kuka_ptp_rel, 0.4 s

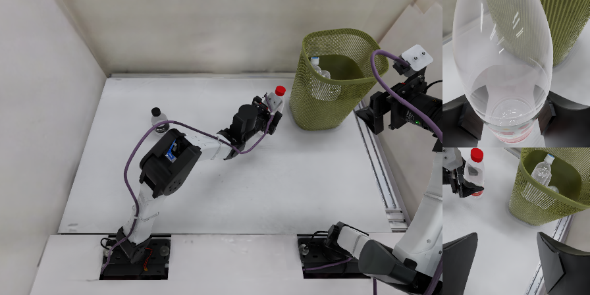R joints -26 66 98 -67 -44 -40, 269 -317 394, 83 36 -42, 49 -84 24, 72. L joints -46 128 82 40 -1 2, 445 -148 131, 70 -70 -11, -71 -71 -3, 53. Camera -110 41 852, 50 0 -87, -1 -100 0

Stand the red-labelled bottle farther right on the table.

R: GRIP(72.7)
L: PTP_REL {A1 -0.09, A2 2.75, A3 -0.14, A4 3.16, A5 -0.42, A6 -0.17}
L: GRIP(11.8)
